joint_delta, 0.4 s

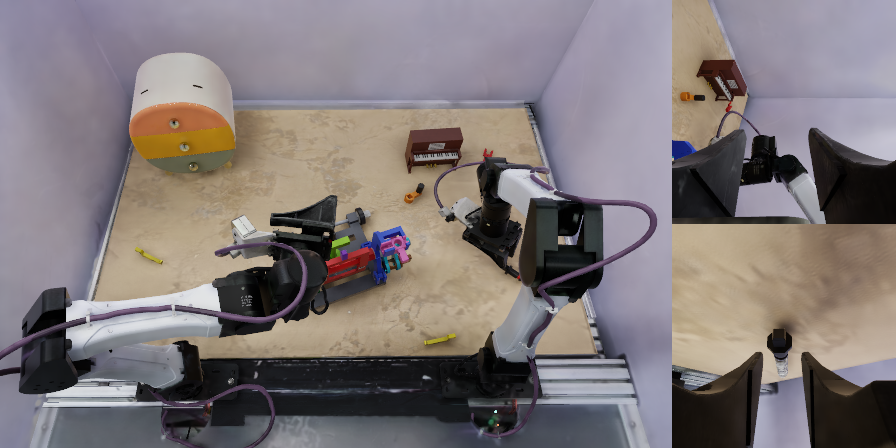R joints -3 105 66 -58 10 -53, 265 -377 41, -14 -17 -97, 77 -64 0, 32. L joints -74 67 49 -1 -68 -103, 232 24 302, 99 -9 -14, 13 -10 99, 52. Camera -162 13 966, 49 -1 -87, -1 -100 0

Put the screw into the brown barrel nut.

R496511463555494495499 L500500500500500500501
